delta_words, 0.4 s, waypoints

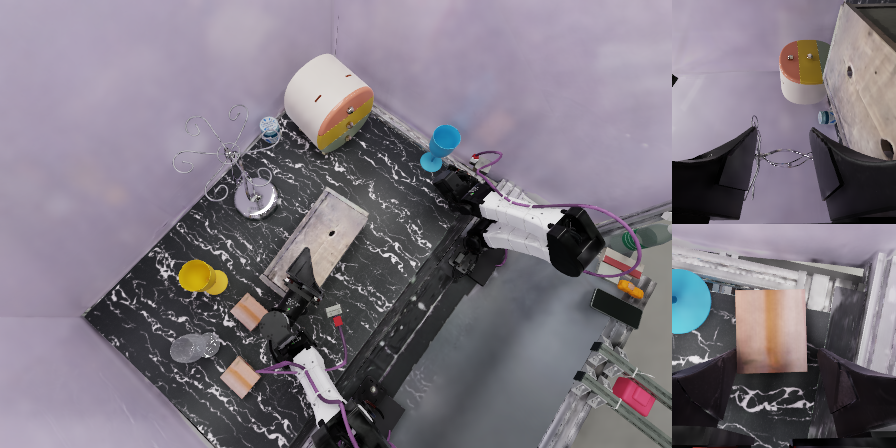R 419 1031 425, 38 63 68, 88 -3 -48, 88. L -57 816 157, 54 0 84, 0 100 0, 59. Camera 1056, 1 96 28, 100 -1 0

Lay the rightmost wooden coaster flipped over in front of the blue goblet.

R left 13 up 87 near 14 tipaway 1 tipleft 1 open 1 L right 0 tipaway 0 open 1
